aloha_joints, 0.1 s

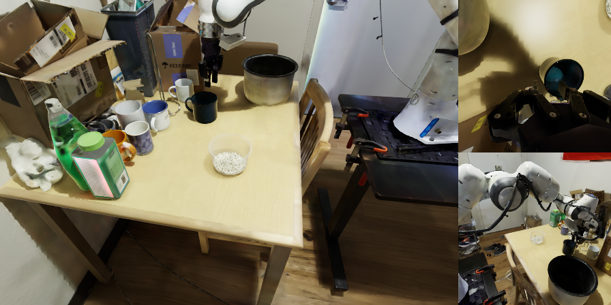R joints -14 50 7 -71 1 122 10, 753 -101 135, 4 10 -99, 36 93 11, 45. Camera 577 784 590, 9 -73 -68, -99 -12 0
[-0.246, 0.878, 0.121, -1.244, 0.013, 2.137, 0.180, 0.53]

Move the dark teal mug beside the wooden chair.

[-0.244, 0.899, 0.119, -1.223, 0.012, 2.133, 0.183, 0.53]
